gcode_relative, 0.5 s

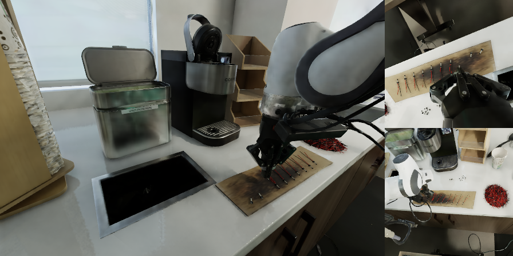R 444 103 36, -4 1 -100, 39 92 -1, 5. Camera 262 484 331, 74 -53 -42, -56 -83 4

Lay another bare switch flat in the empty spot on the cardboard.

G91 G1 X-8.0 Y7.4 Z-16.9 A0.1 B0.1 C0.1 S0.1
